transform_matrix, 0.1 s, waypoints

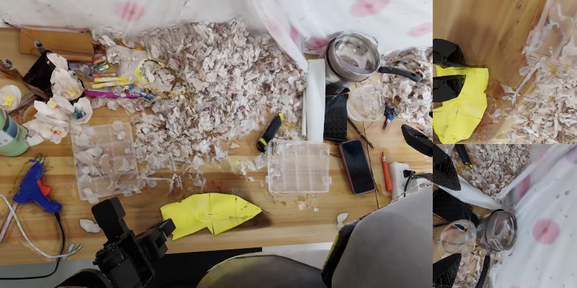R 372 -455 230, 75 30 -59, 36 -93 -1, 92. L 146 140 23, 34 -39 -85, 33 -80 50, 10. Camera 151 200 860, 23 -23 -95, -5 -97 22
right matrix: 0.550 0.359 0.754 0.372 0.201 -0.933 0.298 -0.455 0.811 -0.012 -0.585 0.230; gripper: 0.092
left matrix: 0.879 0.331 0.344 0.146 0.454 -0.800 -0.391 0.140 0.146 0.500 -0.854 0.023; gripper: 0.010

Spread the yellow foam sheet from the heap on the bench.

left matrix: 0.879 0.330 0.344 0.146 0.454 -0.799 -0.393 0.142 0.145 0.502 -0.853 0.027; gripper: 0.027
